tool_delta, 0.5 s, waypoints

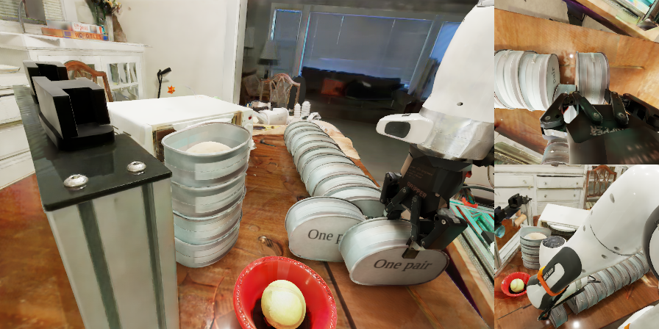R 286 266 311, 1 100 0, 6 0 -100, 56. Camera 363, 4 44 90, 100 -10 0

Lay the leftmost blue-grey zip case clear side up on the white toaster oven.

R474503418500491488460
